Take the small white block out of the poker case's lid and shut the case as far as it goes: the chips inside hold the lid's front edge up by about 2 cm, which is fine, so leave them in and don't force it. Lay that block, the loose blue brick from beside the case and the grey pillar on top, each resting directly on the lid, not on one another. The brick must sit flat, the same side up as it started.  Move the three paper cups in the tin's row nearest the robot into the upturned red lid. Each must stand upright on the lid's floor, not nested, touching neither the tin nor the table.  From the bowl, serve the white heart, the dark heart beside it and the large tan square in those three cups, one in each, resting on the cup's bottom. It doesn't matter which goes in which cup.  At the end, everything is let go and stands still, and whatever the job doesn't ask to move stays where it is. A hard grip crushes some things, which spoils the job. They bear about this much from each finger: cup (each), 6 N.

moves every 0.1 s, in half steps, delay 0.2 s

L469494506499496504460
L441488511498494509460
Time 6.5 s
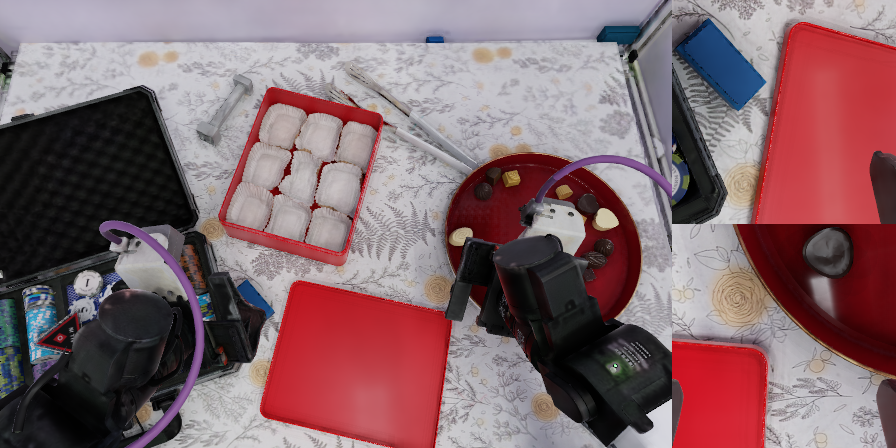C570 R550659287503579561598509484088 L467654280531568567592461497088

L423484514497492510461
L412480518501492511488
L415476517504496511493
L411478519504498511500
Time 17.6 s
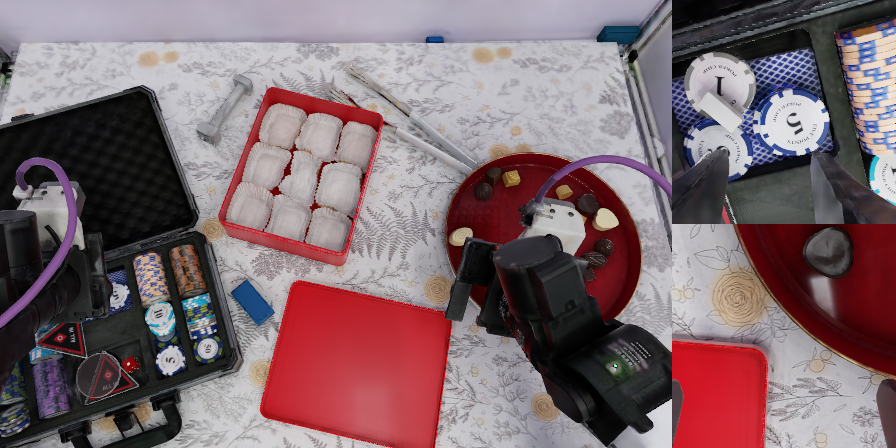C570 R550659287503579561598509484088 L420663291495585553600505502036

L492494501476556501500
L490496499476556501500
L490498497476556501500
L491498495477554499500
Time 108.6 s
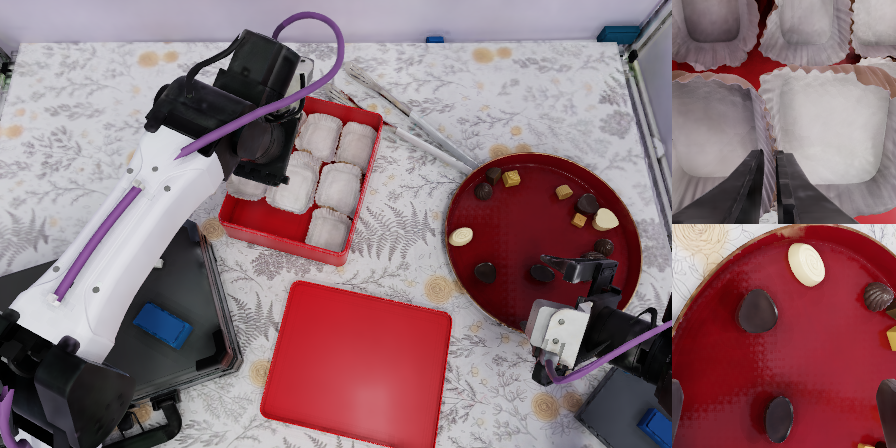C570 R562657286437557552520447582088 L479659327514591538595499469005

L525466398504492501500
L527464415511490499500
L529472428515488497500
L531480432514488496500
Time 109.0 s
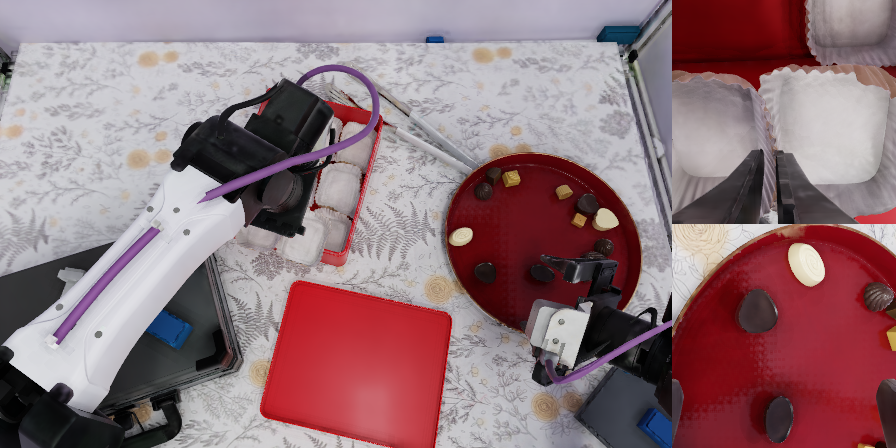C570 R562657286437557552520447582088 L483660308510595529595500468005

L534482432514486496500
L534482432515486494500
L534482432515486494500
L532484430515486494500
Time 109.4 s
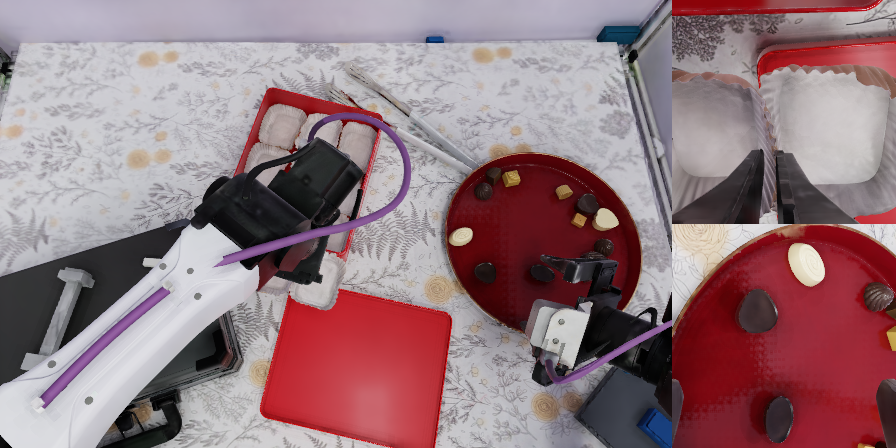C570 R562657286437557552520447582088 L488661294508595529595501470005

L532488433515486494500
L531494435515486494500
L526514444512486495500
L523530454512486495500
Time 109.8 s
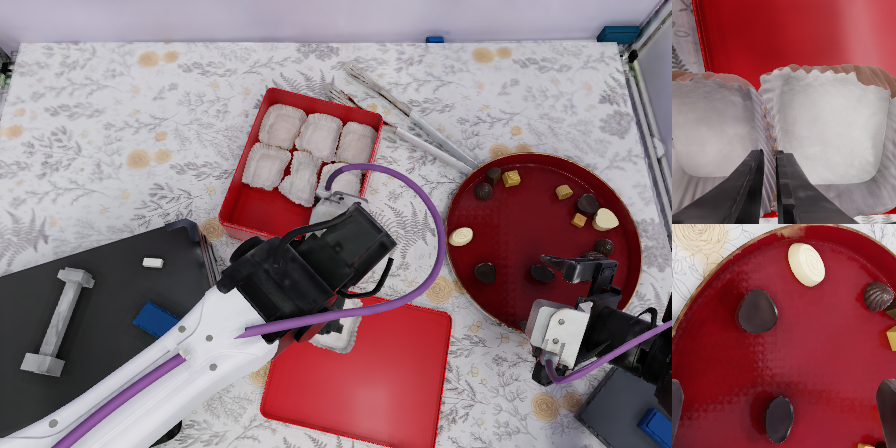C570 R562657286437557552520447582088 L494663281508595530596501472005

L518538466512486495500
L516524484514488493500
L514518502515492492500
L513516513515492492500
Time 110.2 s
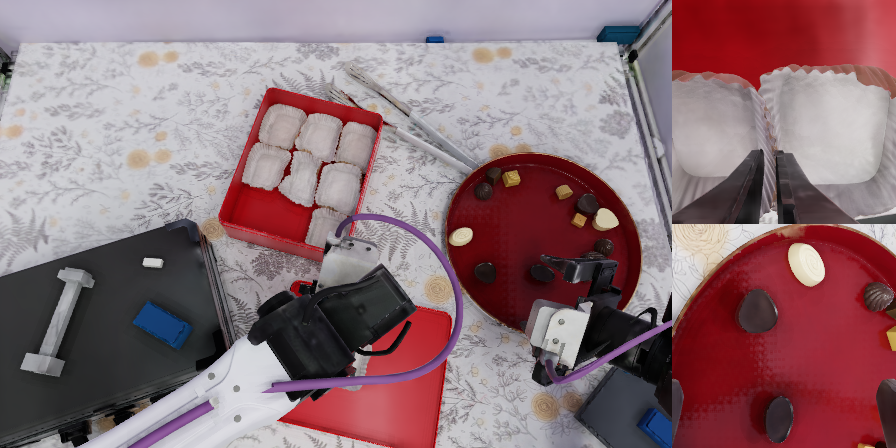C570 R562657286437557552520447582088 L496670270505595530597503475005

L507518516514494493500
L506518515512496495500
L506516515512496495500
L507514514511498496500
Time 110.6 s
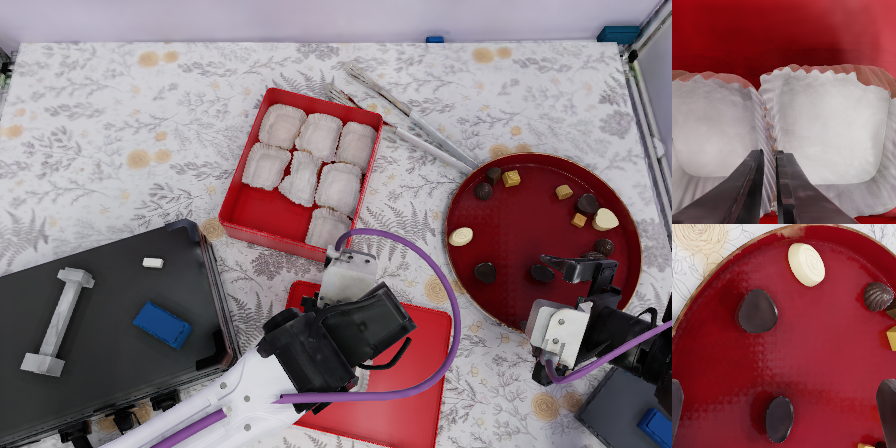C570 R562657286437557552520447582088 L497675269506595531597501477005

L505512512510498498500
L505512512510498498500
L502516510508498499500
L499518507509498502500
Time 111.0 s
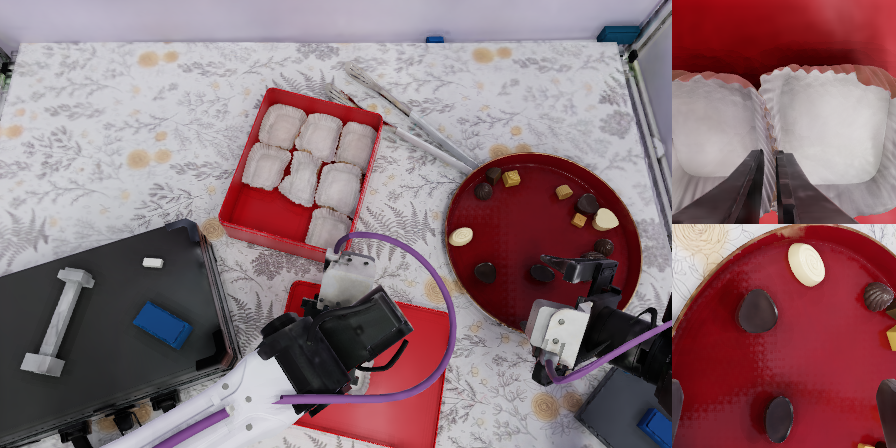C570 R562657286437557552520447582088 L498678269508594533597499477005

L501514508509498502500
L501508508509498502500
L499506510506498502500
L498506509506498502500
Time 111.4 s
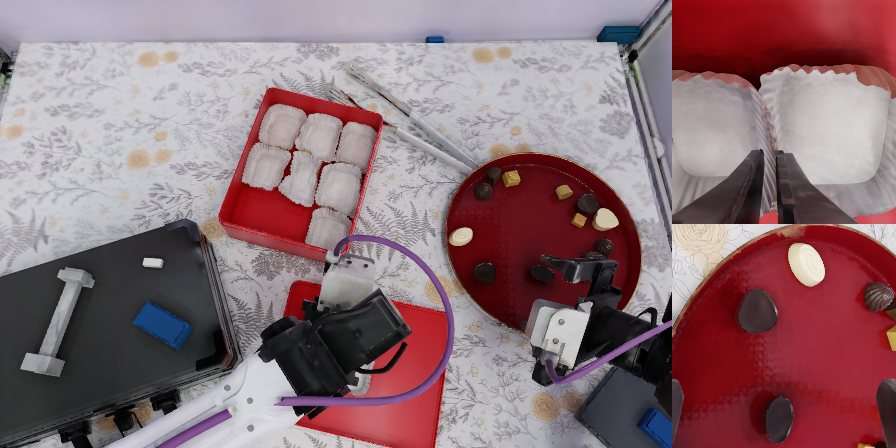C570 R562657286437557552520447582088 L498680269509594533597499477005

L498506509506498502500
L498504509506498502500
L496504507505498504500
L496502505
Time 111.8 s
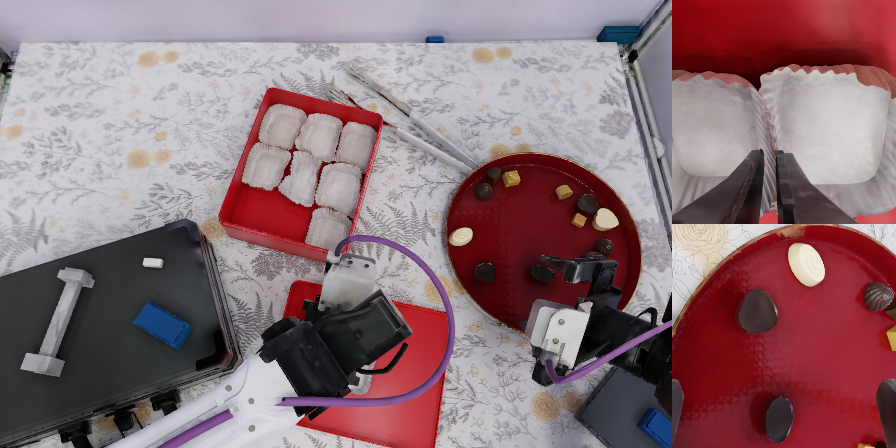C570 R562657286437557552520447582088 L498680270509593534597499477005

hold
hold
hold
hold
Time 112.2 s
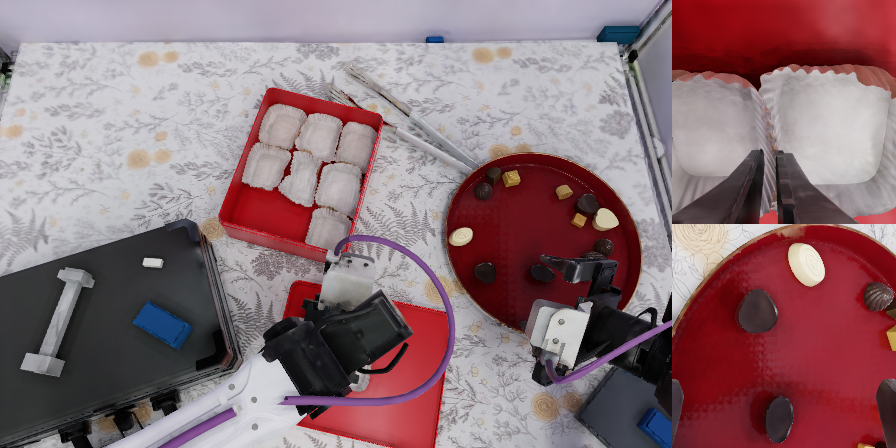C570 R562657286437557552520447582088 L498681271508593536598501478005

hold
L501500498500500500517
L501500498500500500517
L500498500500500500513
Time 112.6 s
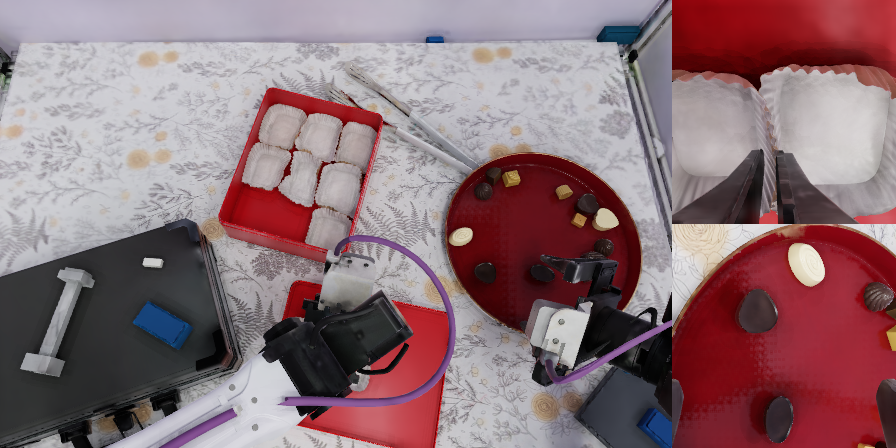C570 R562657286437557552520447582088 L498681271507593536598501478007

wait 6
L500476500
L500452500
L495432535498502496500
L494416573499504489500
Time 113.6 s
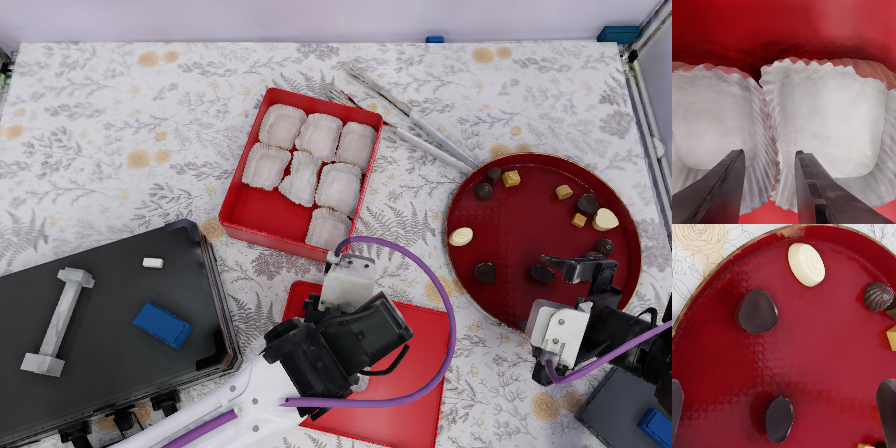C570 R562657286437557552520447582088 L498680270507593536598501478022

L489422595499508486500
L480440598496510486500
L483458585493516489500
L492472575491520489500
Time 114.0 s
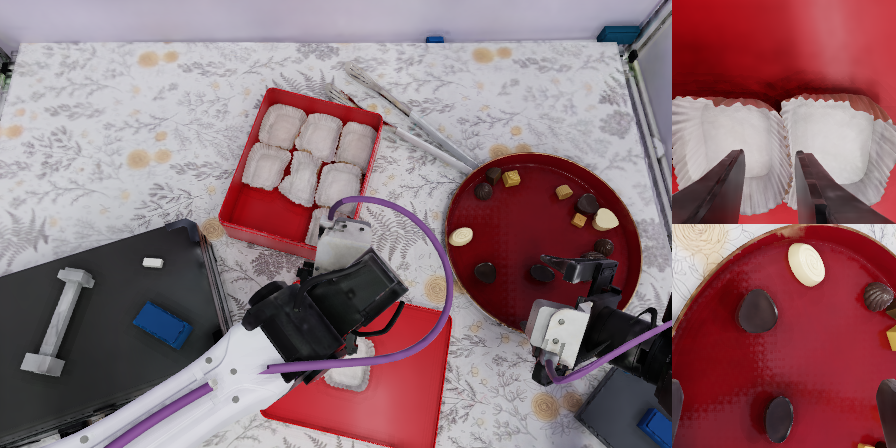C570 R562657286437557552520447582088 L497670281510592538598497480022

L494476576489522488500
L493474577489520488500
L492470582490520487500
L493470580492520485500
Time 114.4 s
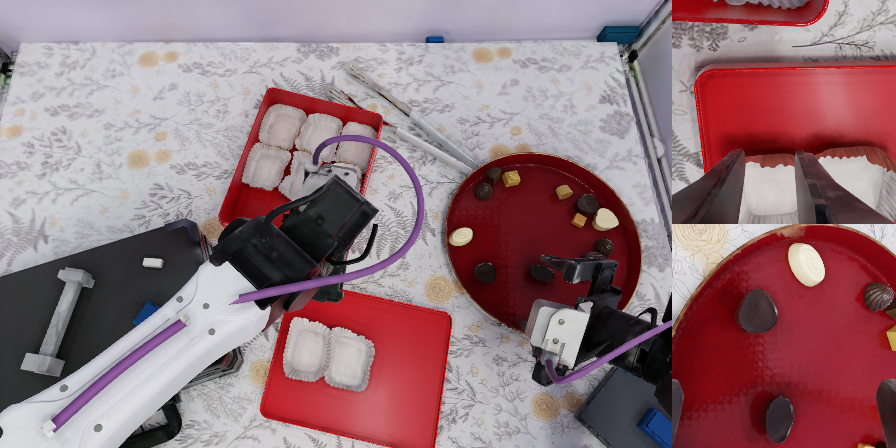C570 R562657286437557552520447582088 L494665295515592536597493478022

L493474577492522485500
L492498575492520485500
L493518570492520485500
L496532561492520485500
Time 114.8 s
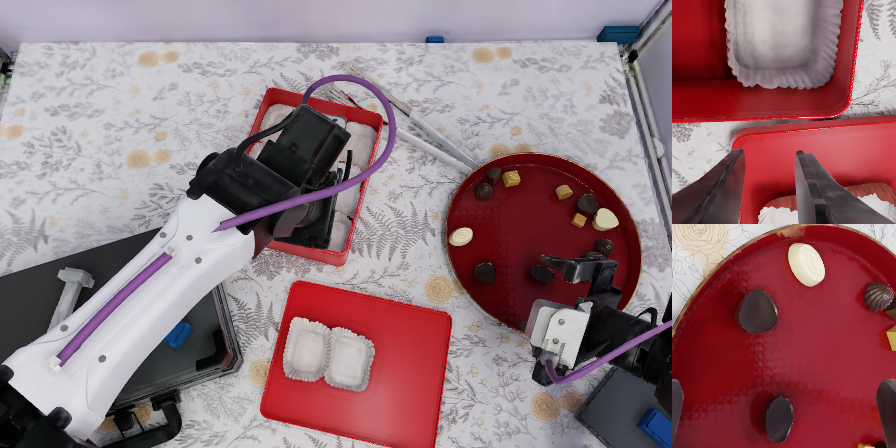C570 R562657286437557552520447582088 L492662310521592534596487474022

L501524540493518489500
L506524524496516489500
L511520512501512490500
L514522509501510490500
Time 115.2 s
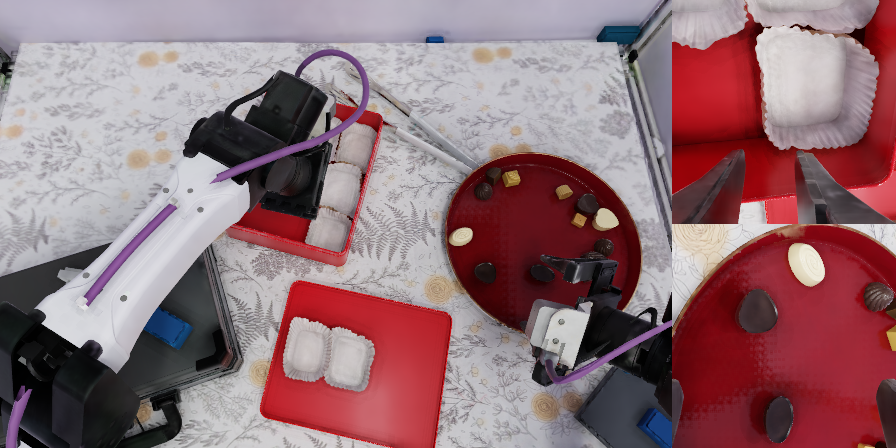C570 R562657286437557552520447582088 L490668319525592529594484471022

L509530511502508491500
L508532509501508493500
L508530509501508493500
L508526512502508491500
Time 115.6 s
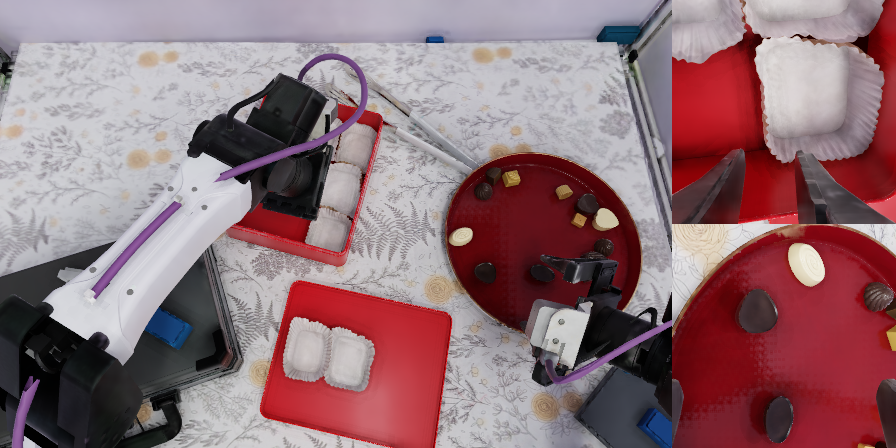C570 R562657286437557552520447582088 L490671320526592529594483470022

L508524512502508491500
L507526511499506492500
L507524511499506492500
L505520509499506492500
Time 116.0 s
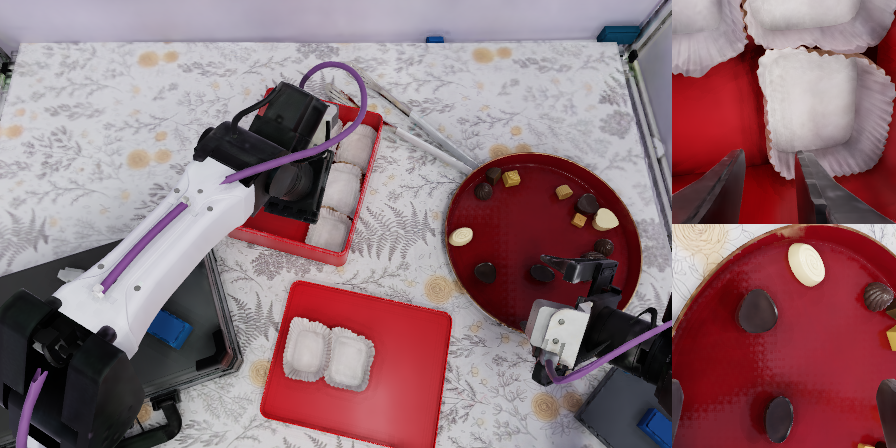C570 R562657286437557552520447582088 L490674320526592529594483469022

L505514507501506493500
L505508507501506493500
L505506507501506493500
L505504507501506493500
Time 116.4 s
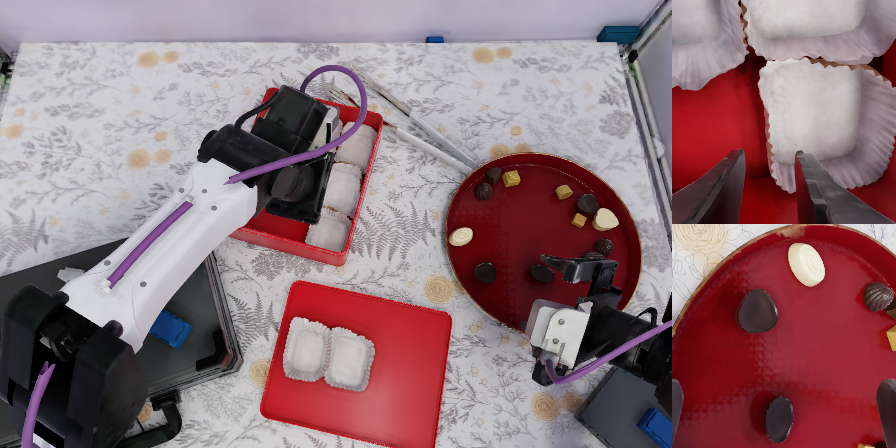C570 R562657286437557552520447582088 L491676321526592529594483469022

L505504507501506493500
L503504505501506493500
L500504503499504494500
hold
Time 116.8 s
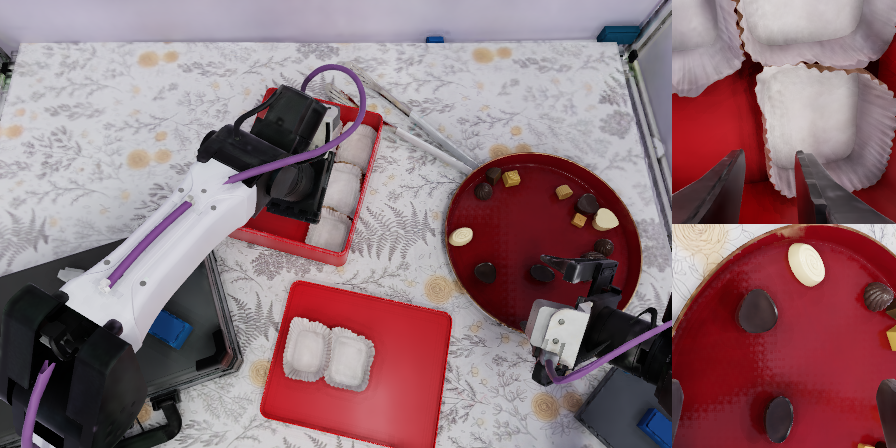C570 R562657286437557552520447582088 L491676321528591529593481468022

hold
hold
hold
hold
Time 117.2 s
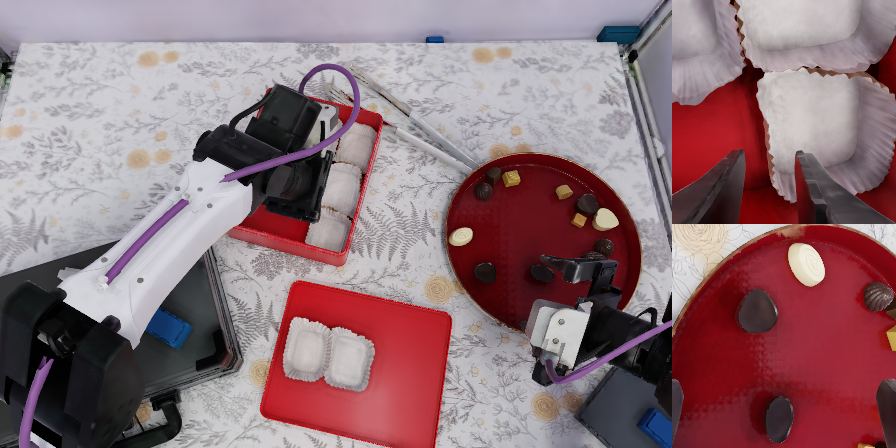C570 R562657286437557552520447582088 L491677322531591528592479466022

hold
L497510497
L495522496
L497530497
L500526500
L505518507
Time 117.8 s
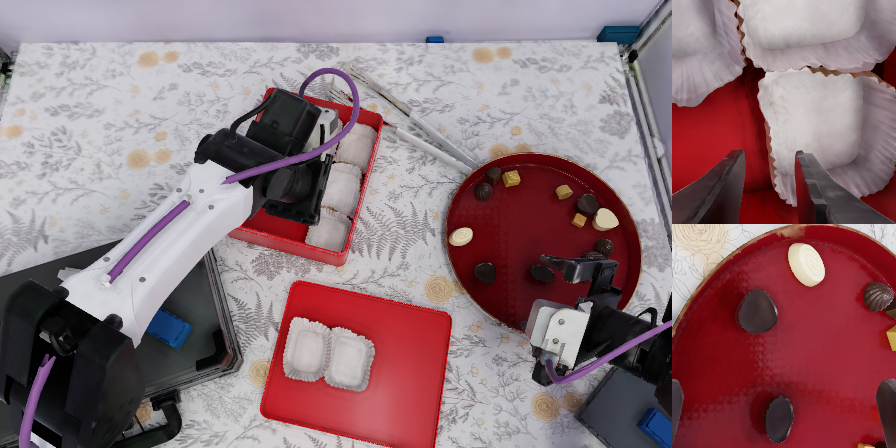C570 R562657286437557552520447582088 L490679321530591527592479467022

L505516507
L503518505
L503520503
L504520501
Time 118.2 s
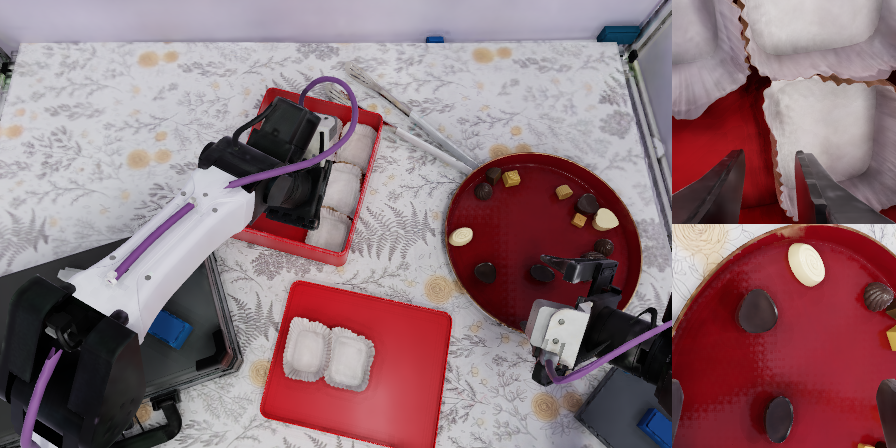C570 R562657286437557552520447582088 L490682321531591528592479466022

L504514501
L503508503
L503504503
L504502501
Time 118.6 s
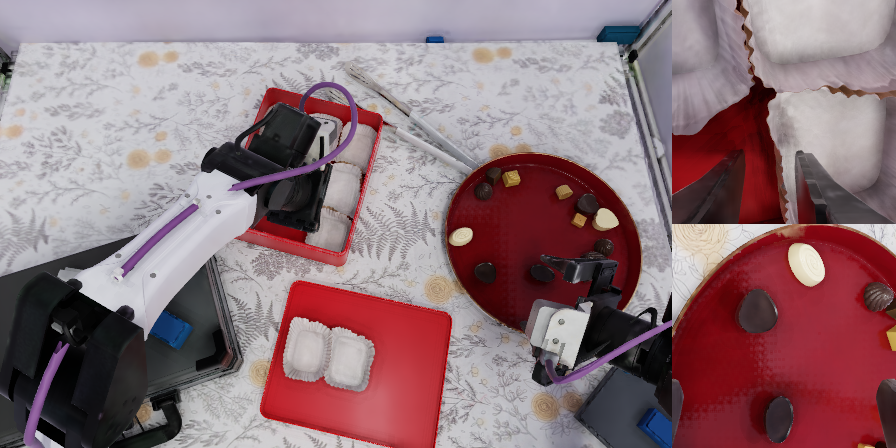C570 R562657286437557552520447582088 L490685321531591528592479466022

hold
hold
hold
hold
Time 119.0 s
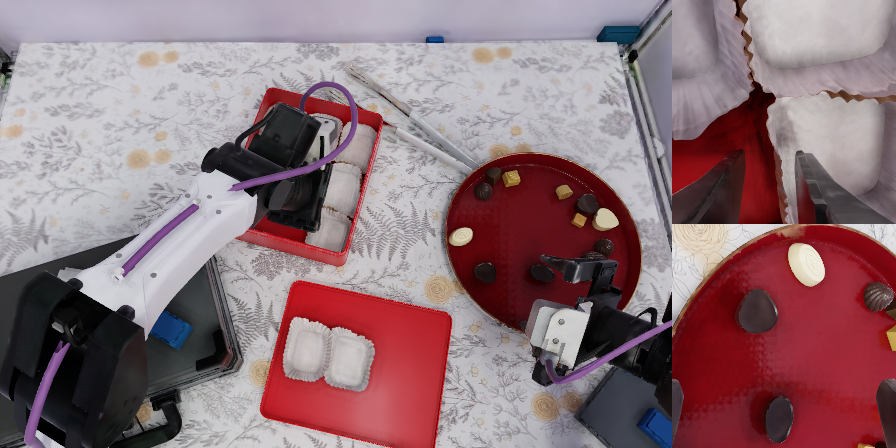C570 R562657286437557552520447582088 L491685321531591528592479466022

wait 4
L499500502499498502484
L499500502499498502484
L499498502500498500489
L500496500
L500496500
